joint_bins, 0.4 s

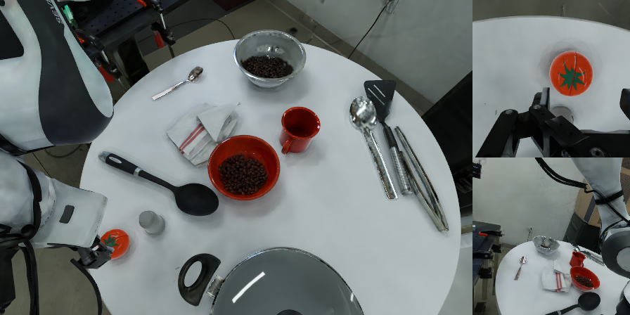R joints -33 53 -1 -88 1 141 -114, 566 -391 87, -2 0 -100, -98 17 2, 70. Camera 812 -285 579, -30 34 -89, 75 67 0

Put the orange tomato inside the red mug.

128 136 128 133 128 131 128 215
